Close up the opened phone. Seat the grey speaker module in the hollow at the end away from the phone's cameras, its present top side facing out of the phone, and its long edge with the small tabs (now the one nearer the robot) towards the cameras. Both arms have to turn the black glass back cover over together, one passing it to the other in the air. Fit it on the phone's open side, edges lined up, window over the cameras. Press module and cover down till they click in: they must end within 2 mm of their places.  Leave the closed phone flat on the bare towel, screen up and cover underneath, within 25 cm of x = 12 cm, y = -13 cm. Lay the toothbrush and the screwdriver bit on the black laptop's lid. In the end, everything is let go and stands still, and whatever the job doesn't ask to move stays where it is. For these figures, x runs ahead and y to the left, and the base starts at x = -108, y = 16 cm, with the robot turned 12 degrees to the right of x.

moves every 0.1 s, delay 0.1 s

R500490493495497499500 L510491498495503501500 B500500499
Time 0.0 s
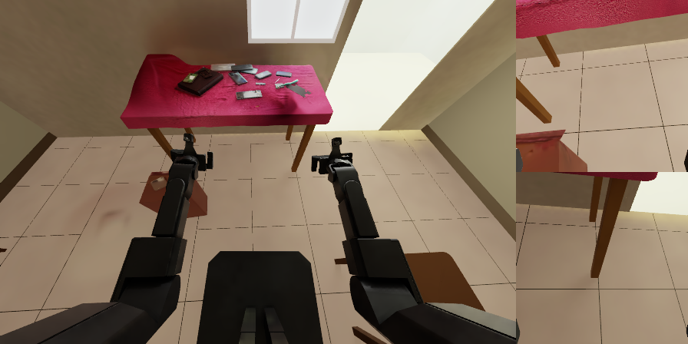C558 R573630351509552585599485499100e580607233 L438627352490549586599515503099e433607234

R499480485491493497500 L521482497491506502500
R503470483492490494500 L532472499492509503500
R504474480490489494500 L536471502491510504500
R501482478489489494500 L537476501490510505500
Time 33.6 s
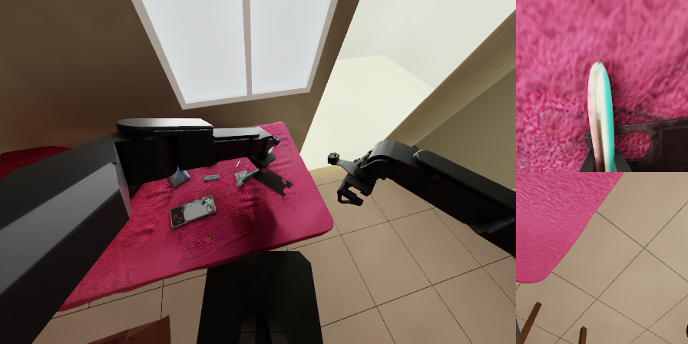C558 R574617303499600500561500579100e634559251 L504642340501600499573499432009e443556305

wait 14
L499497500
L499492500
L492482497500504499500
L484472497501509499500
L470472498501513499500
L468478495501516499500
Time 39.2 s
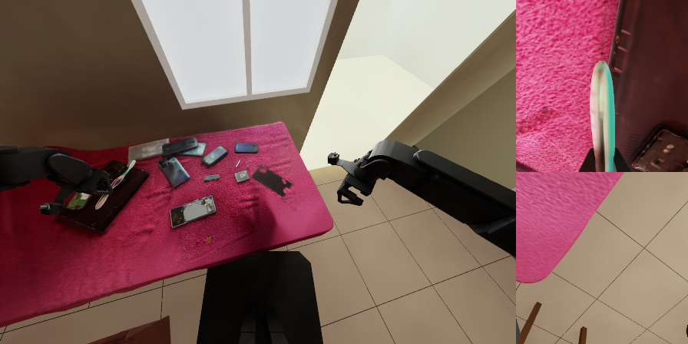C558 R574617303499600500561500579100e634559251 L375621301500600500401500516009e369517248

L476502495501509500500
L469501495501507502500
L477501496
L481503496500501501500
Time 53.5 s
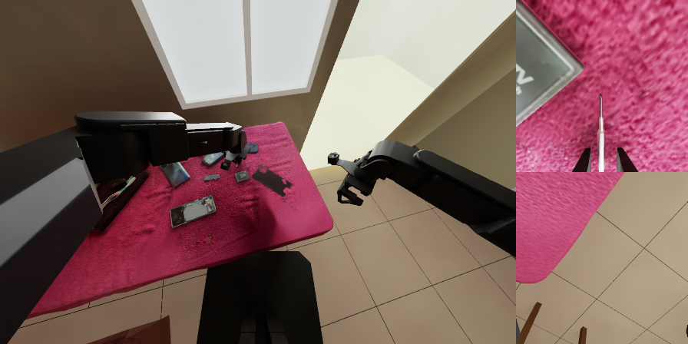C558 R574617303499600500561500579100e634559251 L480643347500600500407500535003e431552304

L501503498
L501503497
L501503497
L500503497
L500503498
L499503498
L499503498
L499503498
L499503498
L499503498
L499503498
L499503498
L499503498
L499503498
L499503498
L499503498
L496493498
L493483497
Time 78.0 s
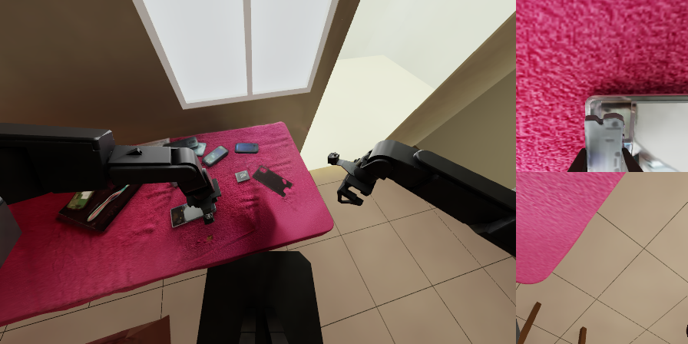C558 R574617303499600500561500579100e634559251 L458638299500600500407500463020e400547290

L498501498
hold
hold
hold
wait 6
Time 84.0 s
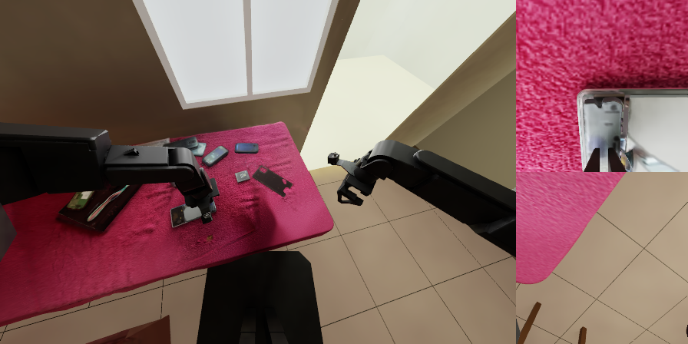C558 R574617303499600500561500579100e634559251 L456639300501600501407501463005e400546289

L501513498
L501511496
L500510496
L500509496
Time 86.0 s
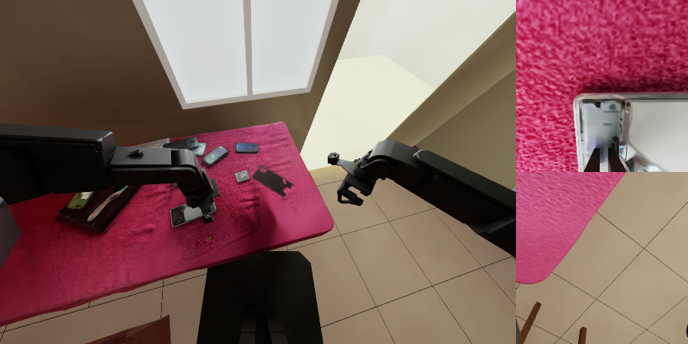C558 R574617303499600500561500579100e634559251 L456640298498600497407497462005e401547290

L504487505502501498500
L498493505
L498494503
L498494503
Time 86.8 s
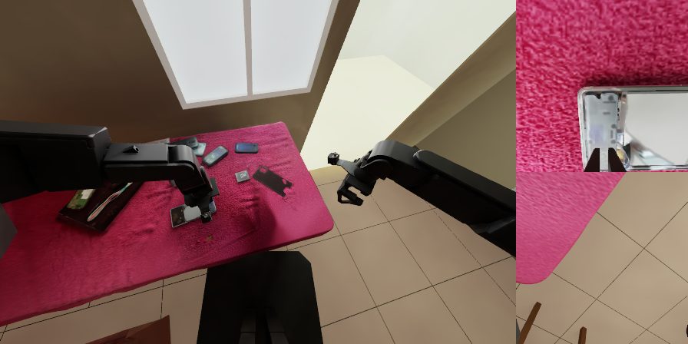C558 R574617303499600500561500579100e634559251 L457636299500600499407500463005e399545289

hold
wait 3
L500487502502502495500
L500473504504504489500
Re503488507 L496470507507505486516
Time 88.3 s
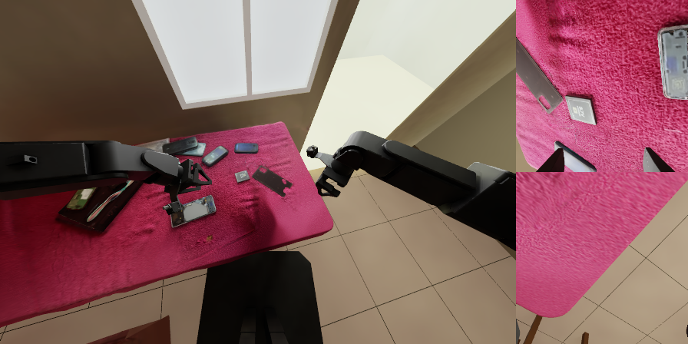C558 R557616310500600500561501579100e624561268 L459612306559579514421561493053e378528268

R465510515 L487501506504503487511
R467508517e475493535 L487501509505503487516
R470507518e475488536 L488500509505504486512
R471507517 L487502509505503487516
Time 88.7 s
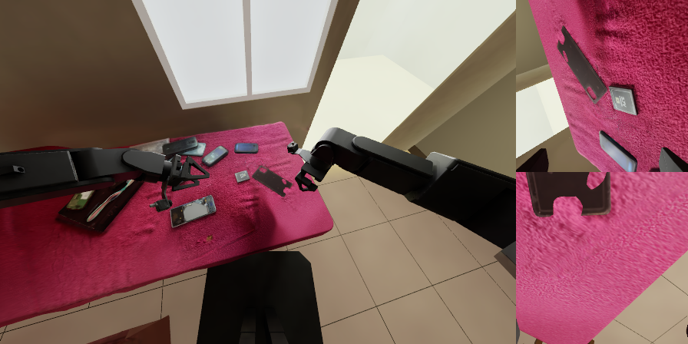C558 R543618316499600499561501580100e613563279 L459606307579560513439579506073e375529262

R469511515 L486503510505503487511
R468512515e470493529 L487503509505504486517
R470509518501500499500e470486531 L488504511505503486512
R473507520502499498500 L491505510505504486512
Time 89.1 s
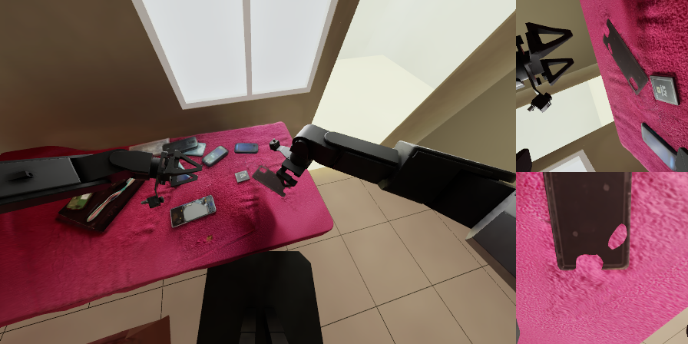C558 R529620320498600499560502580100e602563288 L456601310592538512461590518093e375533262

R473511517 L496505509505505486507
R484511510 L497510507502502494500e506520505
R488509511e481481520 L496510507501501495500e506519504
R489509513e480476522 L498502504503504490500
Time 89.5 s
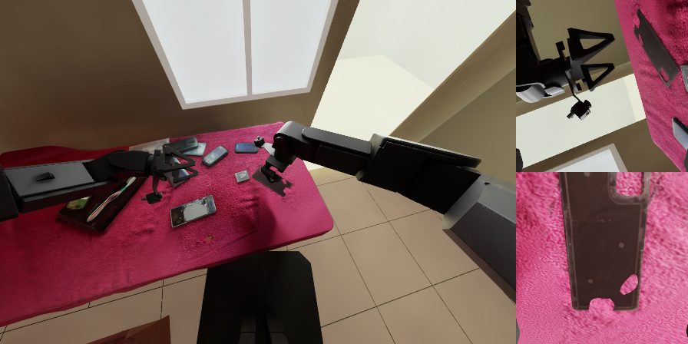C558 R519624323496600497560505580100e592562295 L455598312598521507478594526099e377539264

R490506517503500496500 L499507506502503492500
R490507509 L500510504501501496500
R496512506 L499509502501501496500
R499514507e488485512 L499507502501502495500
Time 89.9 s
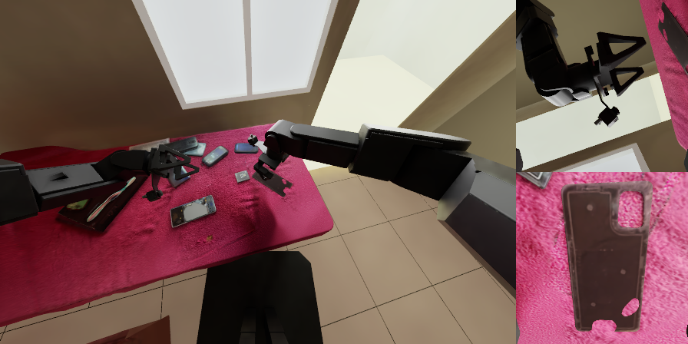C558 R514624327497600499559502580100e586557300 L454597313599510504489594531099e379543265

R499514505e487483513 L501509503501502496500
R502507510503499495500 L501509502500501497500
R501507509502501497500 L500508502500501497500
R500509508 L501508501500502496500
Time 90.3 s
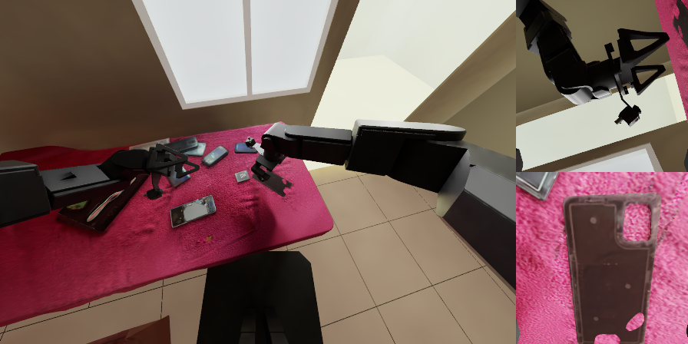C558 R512628327498600498559503581100e583555302 L453596314600503502496594533099e381546267

R500510507 L502509502501501497500
R502509506e492488508 L502510501500501498500
R504507504e494488507 L501509499
R507502508503500497500 L502510500
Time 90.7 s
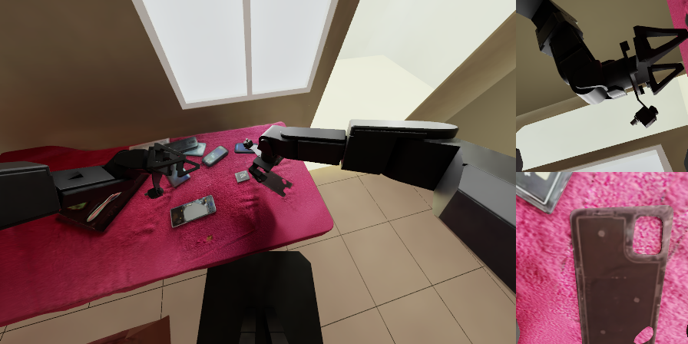C558 R510630326498600496559504581100e581554303 L453596315600499500500594535099e382547268

R506502509503501498500 L502509498
R506502508503501499500 L502509499
R505502508503501499500 L502509498
R505502506 L502507499
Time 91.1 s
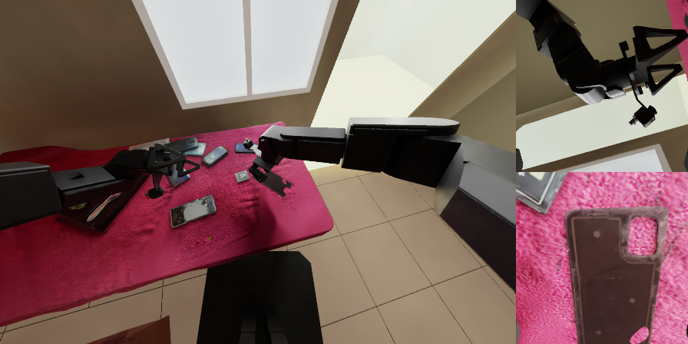C558 R510630328498600498559503581100e580553304 L454597315600499500500594534099e382548268

R504502504 L501505499
R503502502 L500503500
R501502501 L500503499
R501501500 L500502499
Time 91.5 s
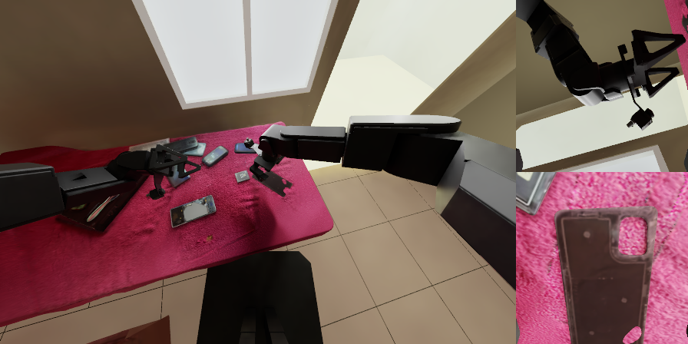C558 R511630328499600499559501580100e580552304 L454597315600500500500594534099e383548268

L500502500
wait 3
R500512500
R501521501
R502522500
R500522495
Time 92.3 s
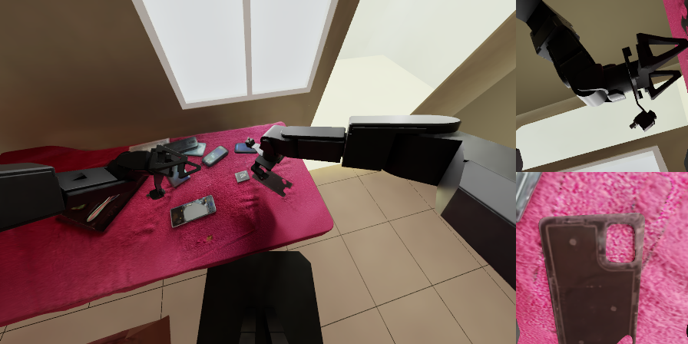C558 R513633331499600501560500580100e579553304 L454597314600500500500594534099e383549268

R496520494
R497519495
R498517495
R498516494498500499500e492506500
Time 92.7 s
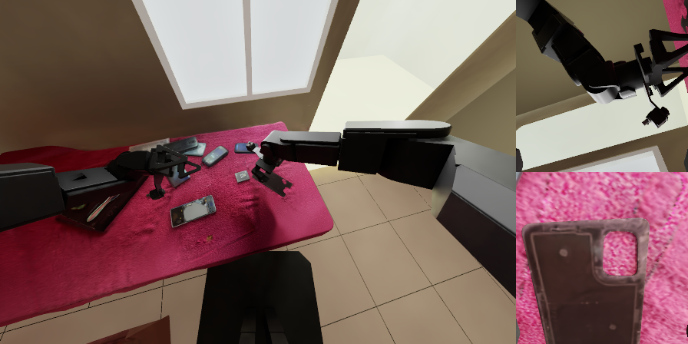C558 R513638331499600501560500580100e578555304 L454597314600500500500594534099e383549268

R497514494e492505500
R496512495
R496511497
R497511496
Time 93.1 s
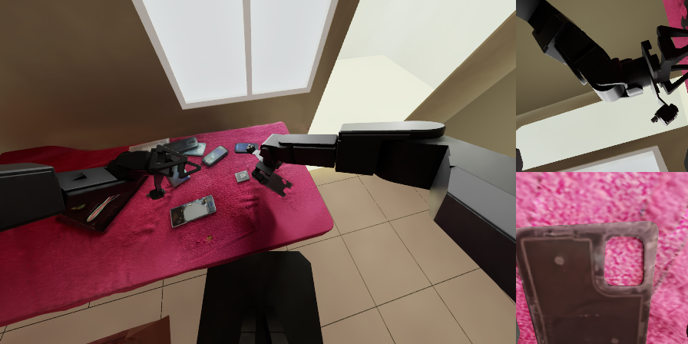C558 R513641331500600501560500580100e577556304 L454597314600500500500594534099e383549268

R497510493
R497508493
R497507493
R497507493
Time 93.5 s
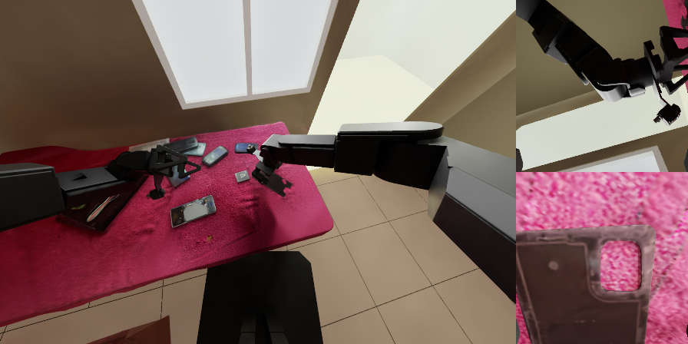C558 R513641331500600501560500580100e576556304 L454597314600500500500594534099e383549268

R496507493
R496506495
R498503498
R500502499
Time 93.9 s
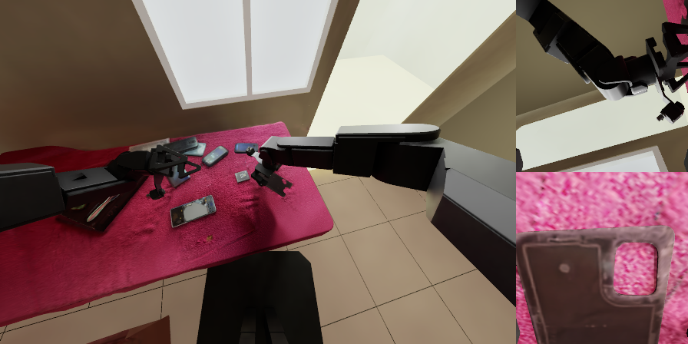C558 R512643330500600500560501580100e576557304 L454597314600500500500594534099e383549268

R500502499
R500502499
R500502499
R500502499
R500502499
R500502499
R500502499
R499502499
R500502499
R499502499500499500464
R500502499500500500465
R499502498500500500479
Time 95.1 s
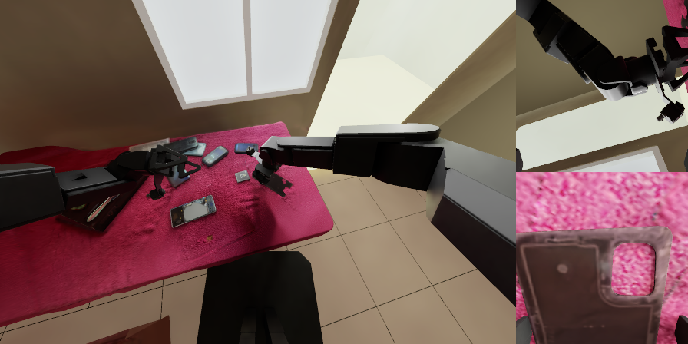C558 R512643330500600500560500580073e576557304 L454597314600500500500594534099e383549268

R499502498500499500492
R499502498499499500492
R499502498499500500492
R499502499
R499502499
R499502499
R499502499
R499502499
R499502499
R499502499
R499502499
R499502499
R500502499
R500502499
R500502499
R500502499
R499493499499500501490
R498483498499501503490
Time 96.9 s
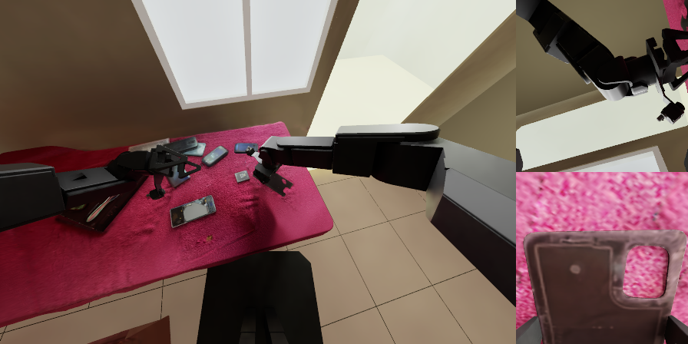C558 R512642330500600499560501580072e576557303 L454597314600500500500594534099e383549268

R496472500498503509490
R493464502498504515490
R495462508498506517490
R493464506498506518490
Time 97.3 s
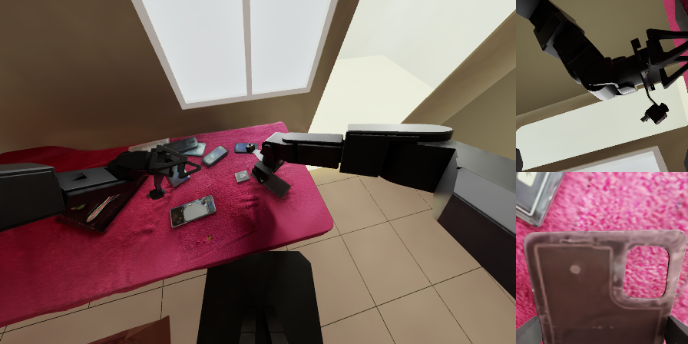C558 R509634326484598491563517576072e582556302 L454597314600500500500594534099e383549268

R492468506498506518490
R493472502497505518490
R494477500496506518490
R494478500496506518490e520514484
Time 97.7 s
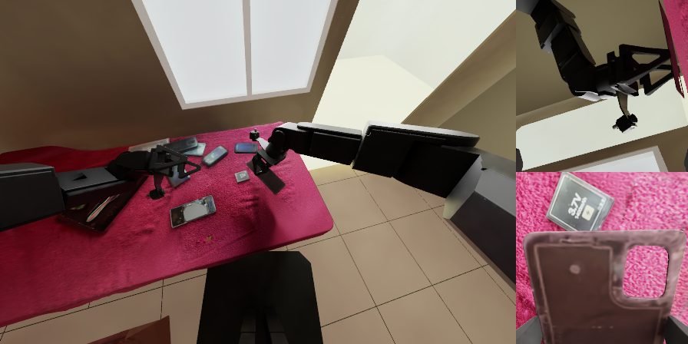C558 R504624326458590488561538569072e590557298 L454597314600500500500594534099e383549268

R494478502497506517490e518515484
R493478501496507518490
R494478501497506518490
R495478502497506517490
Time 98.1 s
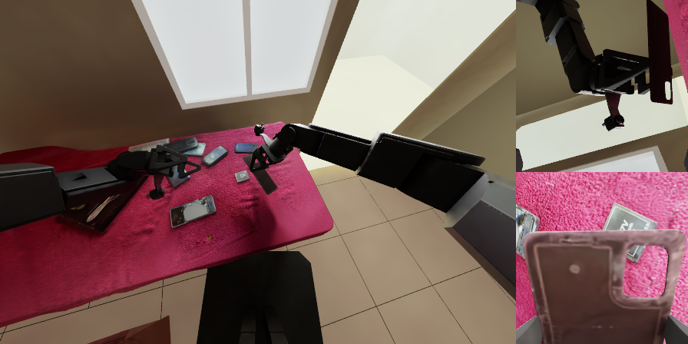C558 R499617325436575486554558561072e595563293 L454597314600500500500594534099e383549268

R495480502496506517490
R494480502496506517490
R496481503496507516490
R497482503497507516490
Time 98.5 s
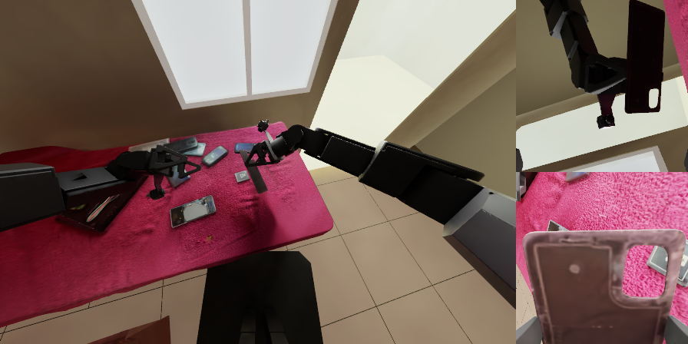C558 R494610324418556486542575552072e597569288 L454597314600500500500594534099e383549268

R497483503497507517490
R496483502496507517490e502521483
R495484503496507516490e499522483 L512501499
R491481503496506517490 L523501498
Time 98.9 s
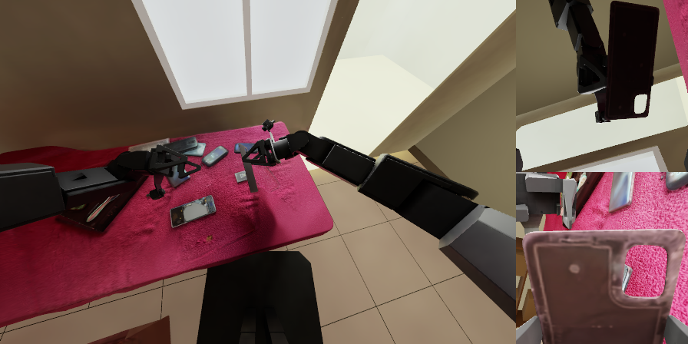C558 R491604323406533491526586543072e597576282 L454598315600501502499594534099e383549269

R488481502496506517490 L530500495
R490483505496507517490 L533497493
R497493505497504509490 L521497495
R495495506498504507490 L518496495
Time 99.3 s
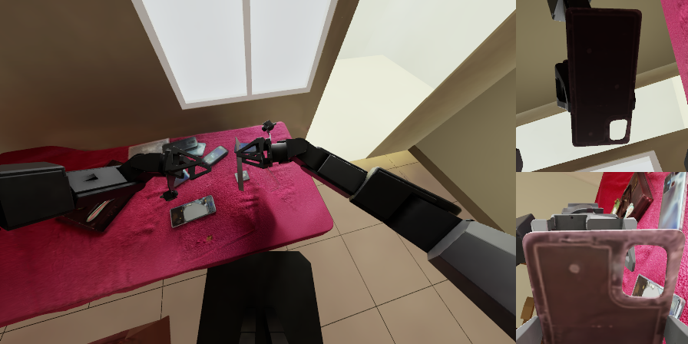C558 R485598321401512495509593536072e594583277 L464599314600501501499594533099e385550271

R492489508498505510490 L518497498
R490491504497504510490 L521496496
R495496504499503505490 L516496496
R503498507 L512496497
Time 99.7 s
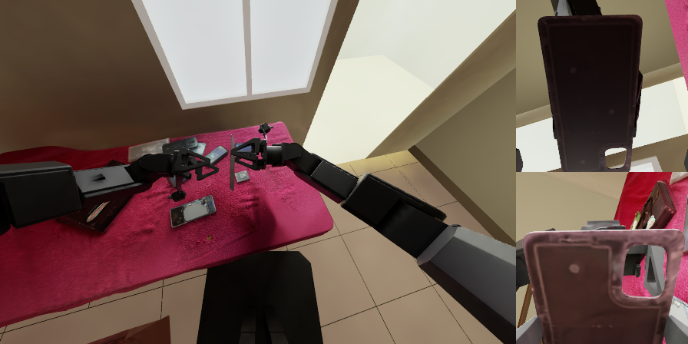C558 R481596320400500498500595532072e591586275 L469599314600500501499594533099e386551272

R506497509 L511497497
R505498508e500503497 L512496497
R505498508e500503497 L513496497
R504499506 L512496497
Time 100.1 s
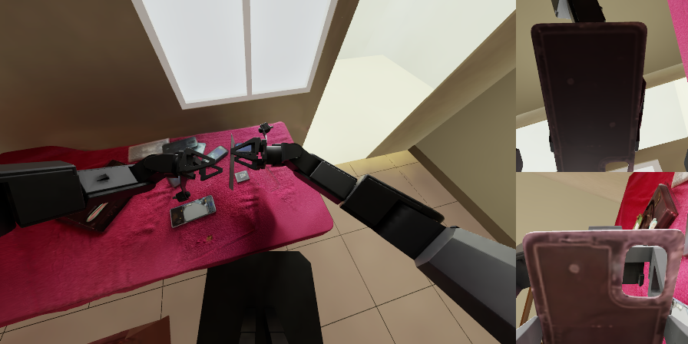C558 R482595322400500500499594533072e590587275 L472600314600501501499594533099e387552273

R502500503 L511496497
R502500503 L510496497
R502500503 L507496498
R502500502 L505496498
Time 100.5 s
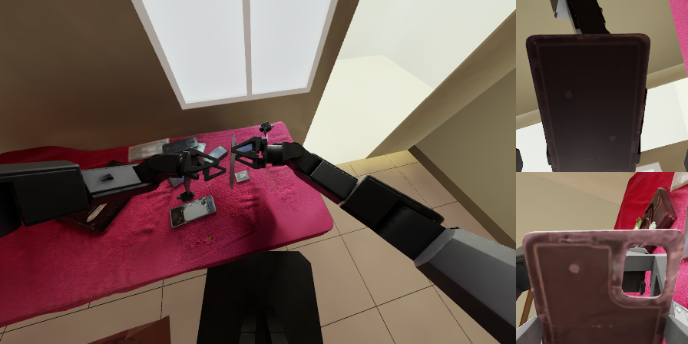C558 R482594322400500500500594533072e590587275 L475600314600501501499595533099e388553273

L504496498
L504496498
L503496498
L502497500
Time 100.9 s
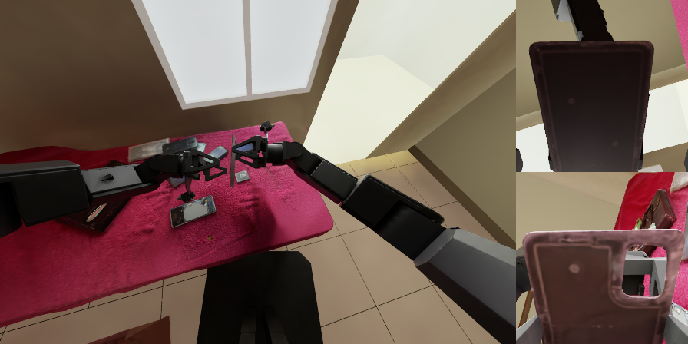C558 R482594323400500500500594533072e590587274 L476599313600500500500594533099e388553273

hold
hold
hold
hold
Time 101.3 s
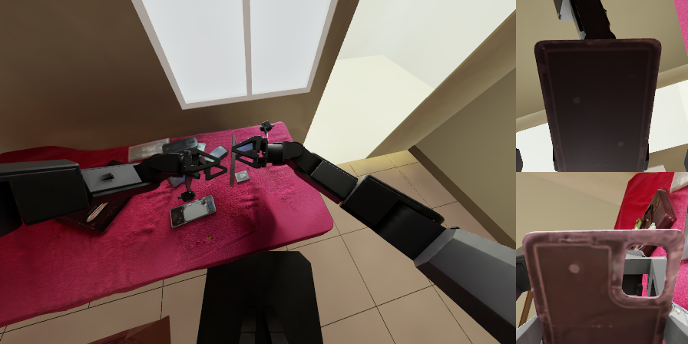C558 R482594323400500500500594533072e590587274 L476598313600500500500594533099e388553274

hold
L506501499
L511501498
L513499497
L508499498
L505500499
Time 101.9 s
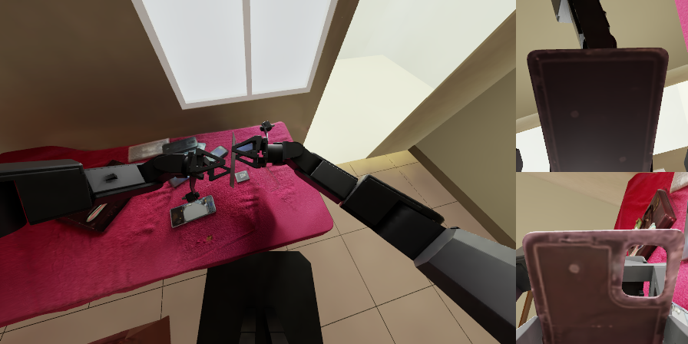C558 R482594323400500500500594533072e590587274 L480598312600500500500594534099e388553274

L506501499499499500500
L508501498
L509500497
L508501498
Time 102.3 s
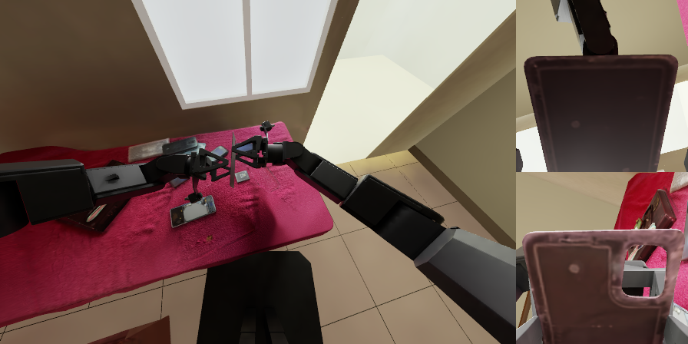C558 R482594323400500500500594533072e590587274 L482598312600501501499594533099e389553274

L505501499
L502501499
hold
hold
